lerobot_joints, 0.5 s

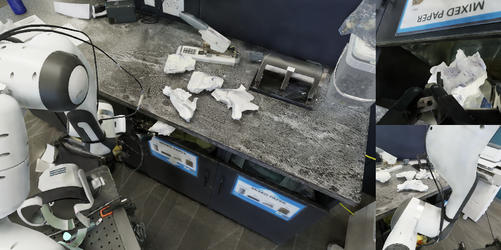R joints 48 38 8 -127 -110 124 146, 422 380 -93, 83 -7 -55, -5 98 -21, 50. Camera 281 -221 758, 27 53 -81, 89 -46 0
{"j1.pos": 47.5, "j2.pos": 37.7, "j3.pos": 8.4, "j4.pos": -127.4, "j5.pos": -110.5, "j6.pos": 124.4, "j7.pos": 146.1, "grip.pos": 57}

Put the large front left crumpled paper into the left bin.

{"j1.pos": 49.5, "j2.pos": 49.8, "j3.pos": 5.7, "j4.pos": -115.8, "j5.pos": -123.3, "j6.pos": 118.0, "j7.pos": 149.5, "grip.pos": 11}
